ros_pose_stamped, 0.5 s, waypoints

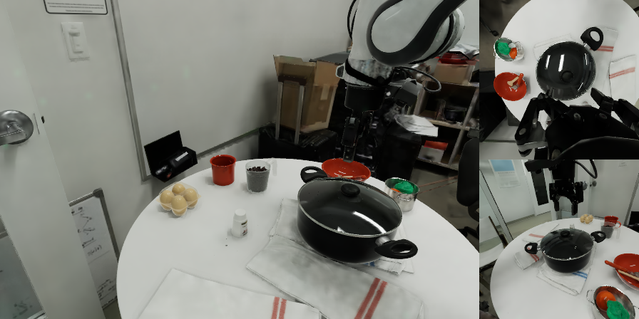R 586 -125 237, -4 3 -100, 1 100 3, 84. Camera 453 513 525, 52 -73 -45, -81 -59 1
pose: {position: {x: 0.5857, y: -0.1246, z: 0.2365}, orientation: {x: -0.002, y: -1.000, z: -0.013, w: 0.020}}
gripper: {position: 0.0838}

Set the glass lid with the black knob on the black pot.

pose: {position: {x: 0.5754, y: -0.1242, z: 0.2391}, orientation: {x: -0.009, y: -1.000, z: -0.008, w: 0.027}}
gripper: {position: 0.0837}
